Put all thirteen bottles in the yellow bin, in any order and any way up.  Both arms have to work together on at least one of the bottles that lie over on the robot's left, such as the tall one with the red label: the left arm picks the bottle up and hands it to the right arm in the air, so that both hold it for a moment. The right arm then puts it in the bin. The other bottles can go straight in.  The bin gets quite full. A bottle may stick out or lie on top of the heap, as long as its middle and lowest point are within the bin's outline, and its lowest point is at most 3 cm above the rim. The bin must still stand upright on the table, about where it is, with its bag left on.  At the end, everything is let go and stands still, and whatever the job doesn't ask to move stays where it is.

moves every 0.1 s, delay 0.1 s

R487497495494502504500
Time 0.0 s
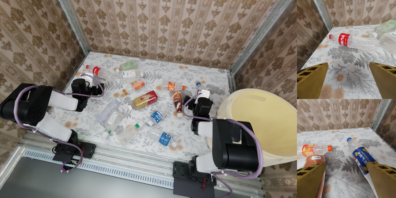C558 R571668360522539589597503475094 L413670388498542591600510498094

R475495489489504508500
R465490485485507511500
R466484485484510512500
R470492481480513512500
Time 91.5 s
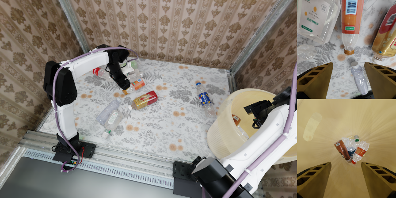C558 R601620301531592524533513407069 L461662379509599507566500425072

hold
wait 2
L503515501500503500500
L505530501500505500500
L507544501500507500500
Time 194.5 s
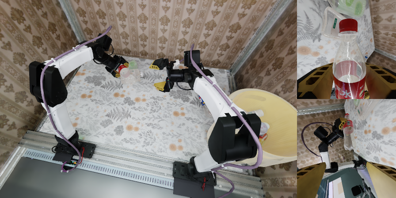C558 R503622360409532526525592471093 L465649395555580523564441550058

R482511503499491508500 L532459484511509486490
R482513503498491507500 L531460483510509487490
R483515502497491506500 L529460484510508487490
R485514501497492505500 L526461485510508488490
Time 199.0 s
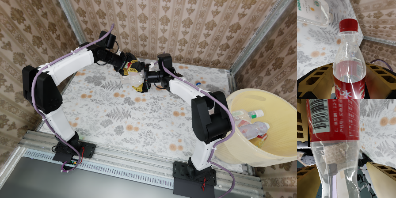C558 R476630363403521508518595473093 L480635387573565523557424533058

R501493509503504500500
R501494508503503500460
R501494508503503500460
R501494507503502500460
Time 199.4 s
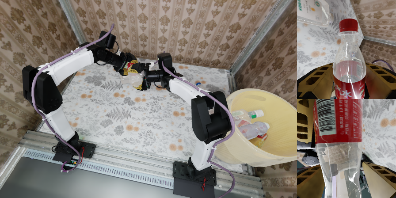C558 R476629364403520509517595474065 L480636387572565523557425533058

R501498505501502500460 L500498501
R501497504501502500460 L501498501
R501498504501502500460 L501498501
R501498504501502500460 L501498501
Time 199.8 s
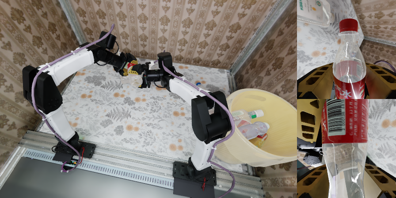C558 R476629364402520509517595475052 L480636387572565523557425534058

R501498504 L501498501
R500498503 L501498501
R500498503 L501498501
R500498503 L501498501
R500498503 L501498501501500499524
R500498503 L501498501501500499524
R500498502 L501499501501500499521
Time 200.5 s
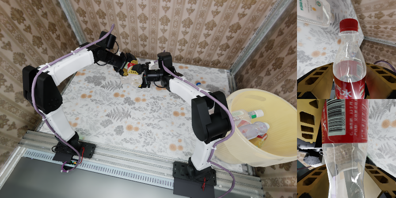C558 R476628365403520512517595475052 L480636387572565523557425534070

R500501496
R500503493499496500490
R500503493499496500490
R500503493499496500490 L489489497
R499503493499496500490 L478480493
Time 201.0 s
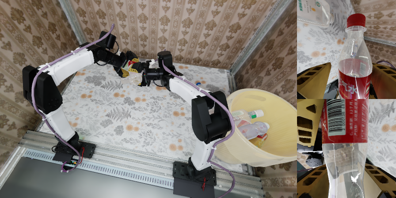C558 R476627366403520514517596476052 L480636387572565523557425534080

R499503494499497500490 L469471488
R500503495 L470470487
R515500493499500498490 L474472487
R529497491499502496490 L480476487500504500500
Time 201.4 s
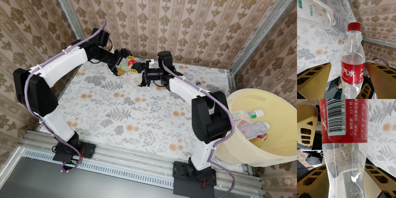C558 R476627365403520512517596477052 L473630386572565525556425535080

R541493487500503494490 L480477487500504500500
R538488486501504495490 L482478489500503500500
R537482479503504492490 L484480490502504500472
R536482474503505489490 L487482491503505500472
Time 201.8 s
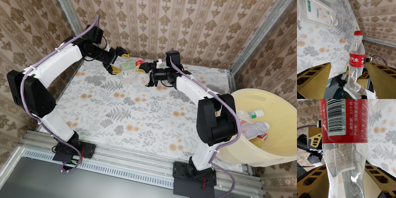C558 R486627366404525516521595476052 L468627385572566524557425535074

R540484472502507487490 L487484492503505500485
R545484474503510484490 L485490498506508502500
R546485475503512482490 L484495503510511504500
R545485475503511482490 L484501506512514505500
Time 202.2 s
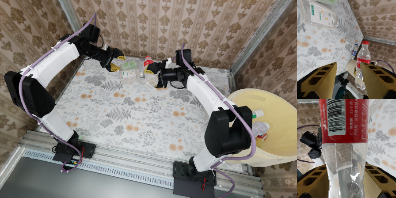C558 R497623359409534522529593477052 L465626385571566524559425531053

R545484475504511481490 L485509509512515506500
R546484475504511480490 L486516511511516507500
R544485475504511480490 L487519511510516507500
R544485473503510480490 L487519512511516508500
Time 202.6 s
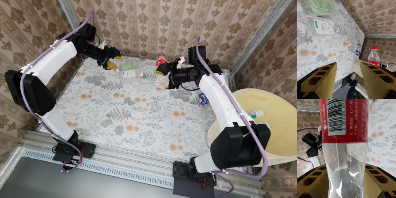C558 R510618355418547532542588478052 L461627388570567524566426514053

R545485472503511480490 L487517512512516507500
R544486472503510480490 L488516512511516507500
R545486471503510480490 L487517513511516507500
R545486471503510479490 L487518514511516507500
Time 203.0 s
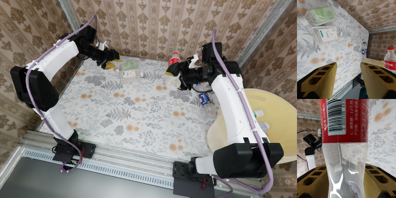C558 R523614350430558541554581477052 L457633392568570523572431496053

R544487471502510480490 L486519513511515507500
R544487469502510480490 L486520513511515508500
R545486468502510479490 L485520514511515508500
R544486468502510480490 L485519515512515508500
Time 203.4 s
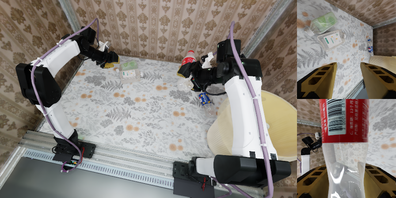C558 R536610345444567549564572474052 L454638396566571522575437479053

R544486468502510479490 L484520516512515508500
R544487467501510479490 L484521516512515509500
R542488468501510479490 L484520517512514509500
R542487467501510479490 L483521518513514509500
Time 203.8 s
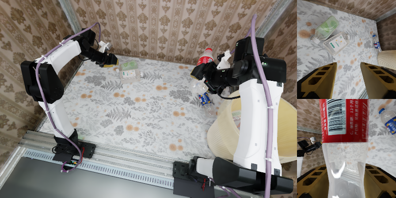C558 R549605339462574556573561470052 L451643400565573522574445463053

R543487466501510479490 L482521519513514509500
R542487467501509479490 L482521520513514509500
R542488466500509479490 L483521522514514509500
R541488466499509479490 L483521521514514509500
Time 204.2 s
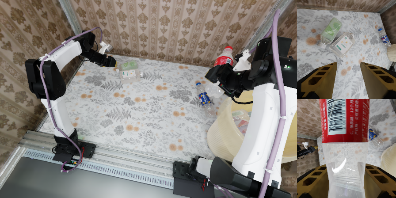C558 R562601334480577560580549464052 L448648404563575521572454448053

R540489466499509479490 L483521521514514509500
R540491465498509479490 L482521521514514509500
R540493464497508479490 L482521521514514509500
R540494464497508479490 L482521521513514509500
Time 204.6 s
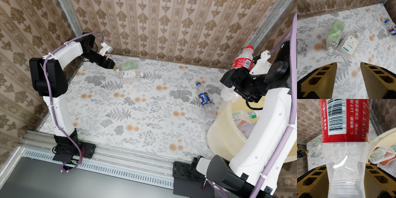C558 R576599327498579561583535457052 L445654409561576523567466434053

R538500464496507479490 L482522521513514510500
R535505463495507479490 L482522521513514510500
R535511464494507480490 L482523520513514509500
R535517468495507479490 L481523520513514509500
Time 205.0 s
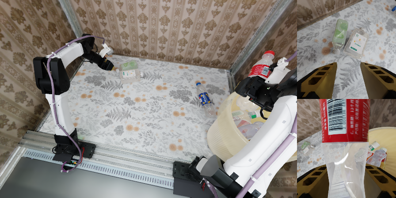C558 R588600318515580558584520450052 L441659414558577525560480422053

R536520471496508479490 L481523520513514509500
R535521473497508478490 L481523520513514509500
R536518474498508477490 L486517515509510507500
R536518476499508476490 L489512510506506505500
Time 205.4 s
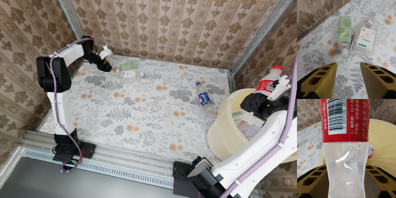C558 R596610309529580552583506444052 L438664418556578527550493414053

R536519476499509476490 L492508506503503504500
R529511482499507480490 L493506505502502503500
R530510482499508479490 L493507503
R532512481499508478490 L493507502
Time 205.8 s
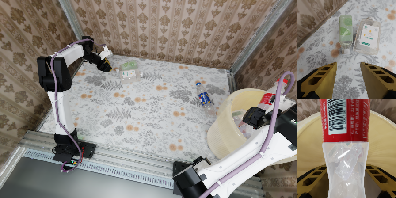C558 R604619302543576548579493439052 L437665419556578528547498412053

R533520475499510478490 L494507502
R528511480499509481490 L495506502
R521507488500506484490 L497504500
R515506495501504487490 L499501499
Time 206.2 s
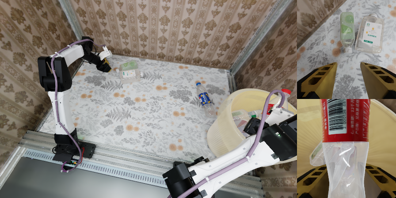C558 R610628297555572543574483435052 L436666420554579529547500412053

R510508495501504490490 L500500498
R508506494501505491490 L500500498
R508499494501505492523 L500501497
R507498494500505493523 L500501497
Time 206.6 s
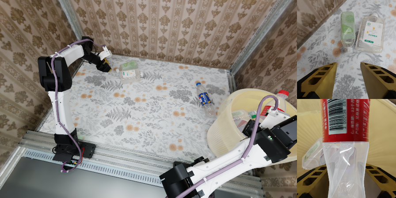C558 R612632297558568544574480435053 L435666421554579529547500412053

R506497494500505494520 L500501498
R505497494500505495500 L500501498
R504498494500504496500
R504498494500504496500
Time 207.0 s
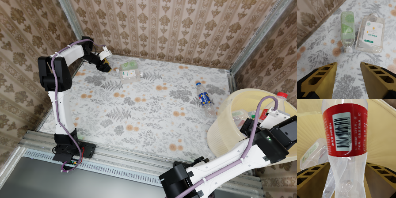C558 R612631297559567544573478435074 L435666421554579528547500412053

R498484494500504498500
R492472495501504499500
R488462496501504501500
R488470497501503502500
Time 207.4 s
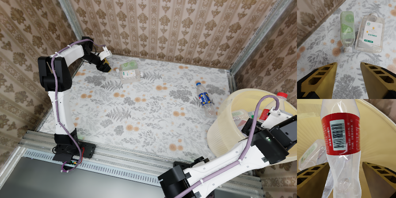C558 R613627296563565542570475433074 L435666420554579528547500412053

R487479498501503506500
R486489498501504509500
R486486499501504509500
R488486500501504509500
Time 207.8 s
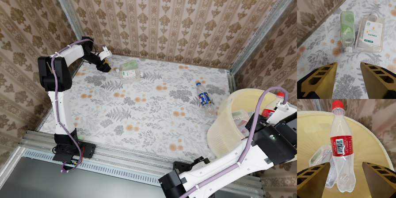C558 R610617296565563543569476431074 L435666420554579528547500412053

R490491499501504509500
R491494498500503508500
R491496498500503508500
R491494499500503507500
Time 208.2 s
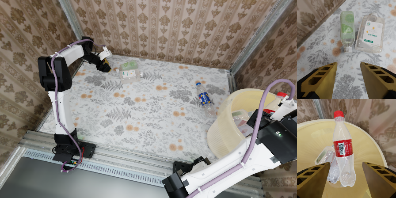C558 R608613296564564543568480429074 L435666420554579528547500412053

R492493500501502506500
R493494499501502506500
R494497499500502505500
R495499499500502505500
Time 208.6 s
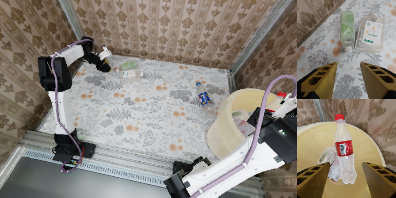C558 R607610296563565543568482428074 L435666420554579528547500412053

R495501499499502505500
R496500499499501504500
R496499499500501504500
R496499499500501504500
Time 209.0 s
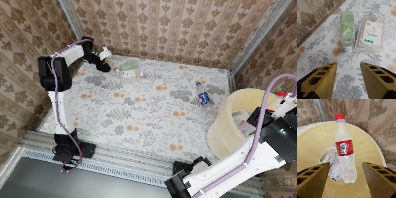C558 R607610296562566542567483428074 L435666420554579528547500412053

R497500499500501503500
R498501499
R498502500
hold
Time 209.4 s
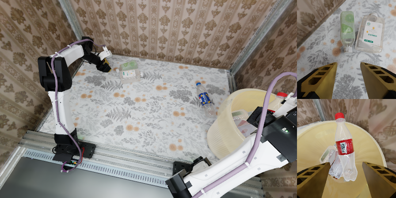C558 R606610296561568542567484427074 L435666420554579528547500412053

hold
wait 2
L508512504
L516524508499499500500
L523533511
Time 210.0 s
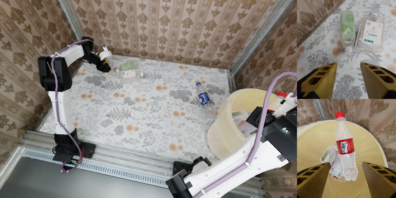C558 R606611296560568542567485428074 L435668421554579528547499412053

L527537515
L533535518
L529526518505499500500
L520514518506499500500
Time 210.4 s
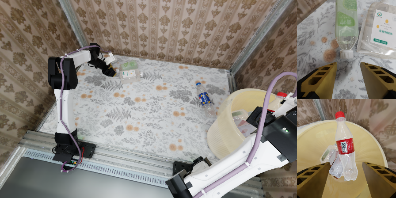C558 R606611296560568542567485427074 L442681422555581523547494412053

L513503517507498500500
L508498515506498501500
L508497512505499501500
L508498510504500501500
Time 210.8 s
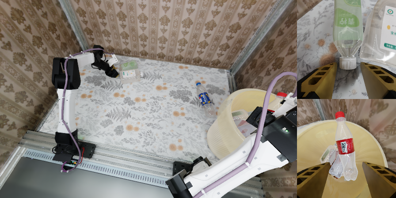C558 R606611296560568541567485427074 L444684424555580525548495412053

L508497509504500501500
R492489508503495498520 L508497508504500501500
R483480517506489496520 L508497507504500501500
R483480516506489497510 L507497507504500501500
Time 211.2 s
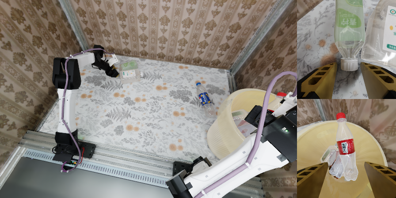C558 R605609297560567543569484429088 L444684425554580526548496412053

R478481518506487497500 L504497505503500500500
R474482521507485497500 L501498504
R465483527508480494500 L499499502501499500460
R462484527509479492500 L499500501500500500460
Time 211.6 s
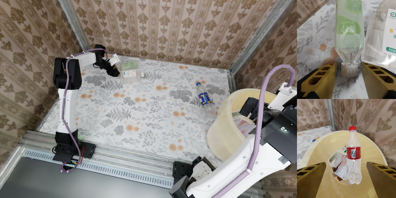C558 R599604304556562554577484439093 L446683426554579528548498412044

R462487526509479488500 L499500500500500500466
R467494526509480486500 L499500500500500500471
R473505525506483484500 L499500499500500500471
R478506524507485482500 L499500499500500500471
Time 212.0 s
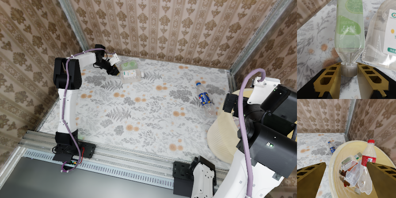C558 R584600312544551574590479461093 L446683427554579529548499412030

R481506524507486480500
R483505523508487478500
R482504523509486477500
R481504524509486476500
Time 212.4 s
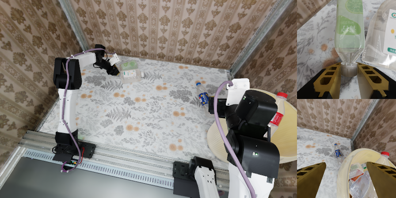C558 R574605320534542584592465481093 L446683427554579529548499412030

R483503521509489478500 L497486496
R485501519509490480500 L495471493
R487500517510492482500 L493457490500500499490
R494497512508496487500 L495457491
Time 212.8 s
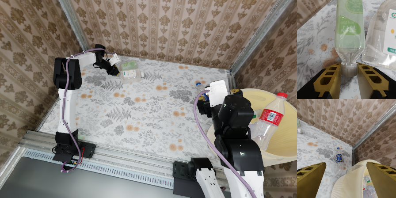C558 R566609326526532591586449494093 L446683426554580528548498412030

R492499512508494487500 L503447487502502497490
R490501513508493487500 L510442484504503496490
R485508515508491485500 L516438479504504495490
R481511516508489484500 L522443470503506496490
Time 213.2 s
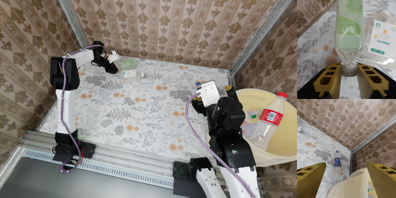C558 R562611330522525594579439498093 L446674424554579529548499412030

R481508515510489484500 L529453462500509497490
R483506515511489485500 L534464456497510498490
R481505515512488485500 L534470454496511499490
R479505515512487486500 L531471453497511500490
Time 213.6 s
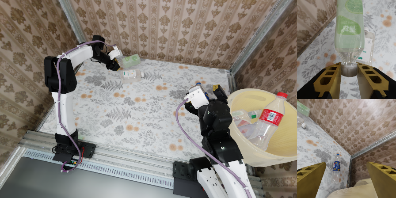C558 R557617335515519597569428504093 L454662418556578528542502409030

R476506515512485486500 L528471454498511500490
R475508515512485486500 L527470454499511501490
R474511516511484485500 L527471454499511502490
R474511515511484485500 L525474456499511503490
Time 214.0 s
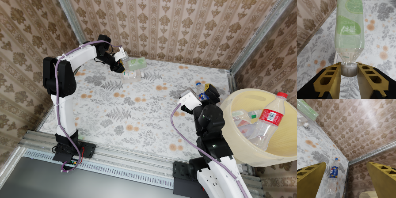C558 R552621339506511599559419505093 L464657407558579521534500406030

R473509514512484485500 L524476455500511504490
R473508513513483486500 L522477455500511504490
R474507512513484486500 L521477456500511505490
R474507511513483486500 L521477455500511505490
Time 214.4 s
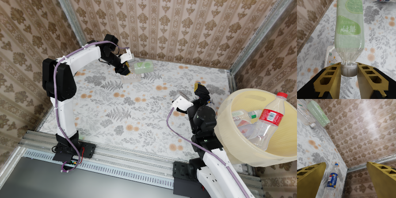C558 R546628344494507600546412509093 L474652397558580515524501403030

R474505509514483486500 L521476455500511505490
R475504508514484486500 L521474457501511504490
R476505507515484486500 L521470458502511503490
R477504506515484486500 L521467461504511502490
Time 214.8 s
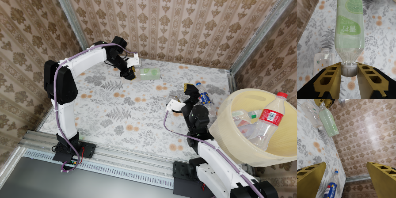C558 R538635350479505598533406511093 L483651385555583506513499401030

R479502504515485487500 L519465464504510502490
R484497500514488490500 L512468472504507501490
R487495498513490492500 L508470475504506501490
R489497498511491493500 L505473478503505501490
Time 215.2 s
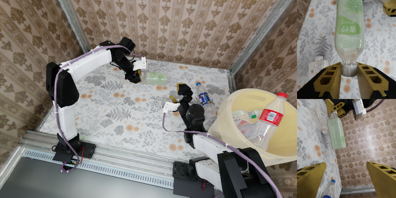C558 R532638353468500595521403507093 L491647376554584502503501400030

R491502498509492493500 L506473479503505501490
R492503498508493493500 L506473480503505500490
R494500497508494494500 L504476481502504500490
R495499497507494495500 L502479483502503500490
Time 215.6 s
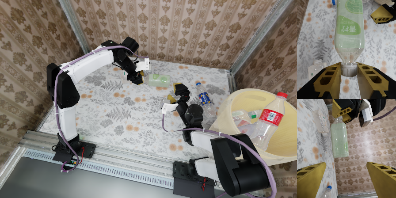C558 R529640355462497592516401503093 L494645372553585501499502400030

R496499497506495496500 L501478485502503500490
R496500498505495496500 L501477485503503500490
R495500498505495496500 L502477486503503499490
R496500499505496496500 L501479486502502500490
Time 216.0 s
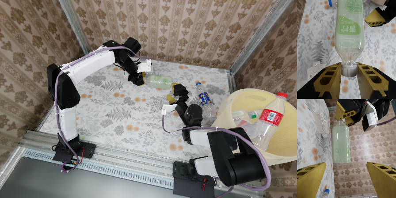C558 R528641355458496591512401501093 L496644369552585500496502400030

R498498498505497497500 L499479488
R499496498505497498500 L498479491
R499494498504498499500 L496481492
R500495498503498499500 L496483492
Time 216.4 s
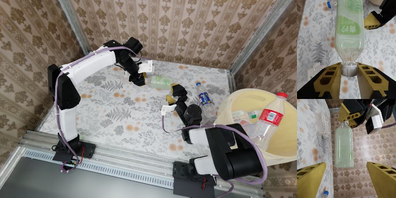C558 R527641355457495590511401500093 L497643368552586500495503400030

R500496498503498499500 L496484492
R500496498503498499500 L496483492
R500496498503499499500 L497483493
R500498498 L498485495
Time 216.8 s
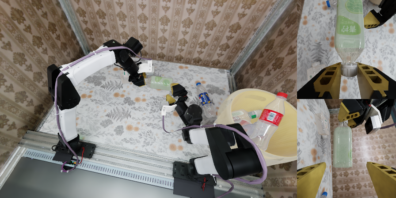C558 R527640355456494589510401498093 L496642367551586499495502400030

R500501499 L499490497
R501502499 L499498499
R501503500 L500503500
R501503500 L500504501
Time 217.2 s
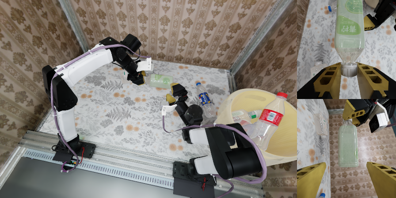C558 R527639355455492589510401496093 L496638366552585501495504400030

R500503499 L501504501
R500503499 L501504501
R500503499 L501504501
R500503499 L501504501
R500503499 L501504501
R500503499 L501504501
R500503499 L501504501
R500503499 L501504501
R500503499 L501503501
R500502500 L501503501
L500503501
L500503501
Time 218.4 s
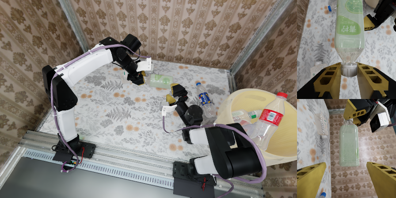C558 R527640355455493589510401497093 L496638366552585501495504400030

L501503501
R496496514 L500503501
R492492528500500499500 L500503501
R490488534 L500502501
R487486539
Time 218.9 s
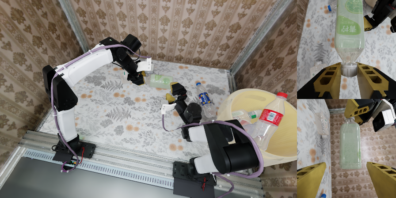C558 R526640359455493589509400497093 L496638366552585501495504400030

R482492540
R485498533
R491499523
R498499514499503499500
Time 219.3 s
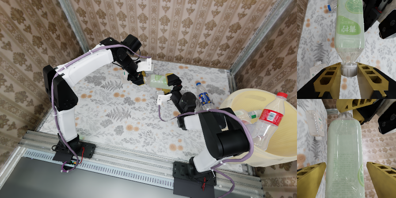C558 R521638369453492588509401496093 L496638366552585501495504400030

R499498510
R499498509
R499497508
R499496507
